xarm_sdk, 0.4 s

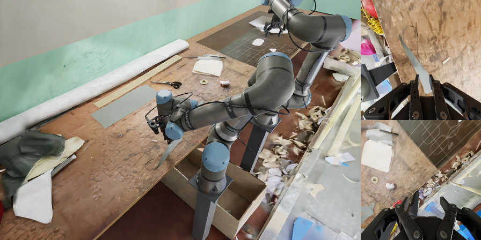R 246 -714 357, -1 0 -100, -70 -72 0, 87. L 307 292 72, 1 0 -100, 97 -25 1, 32. Camera -257 819 962, 48 -54 -69, -75 -67 0
right.set_servo_cartesian([246.1, -713.8, 357.2, 179.8, 0.3, -44.1])
right.set_gripper_position(847)
left.set_servo_cartesian([307.1, 291.8, 72.0, 179.7, -0.1, 75.3])
left.set_gripper_position(309)

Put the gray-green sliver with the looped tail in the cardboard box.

right.set_servo_cartesian([246.2, -713.8, 357.0, 179.8, 0.3, -44.0])
right.set_gripper_position(850)
left.set_servo_cartesian([284.5, 285.7, 58.4, 179.9, -0.1, 95.6])
left.set_gripper_position(312)
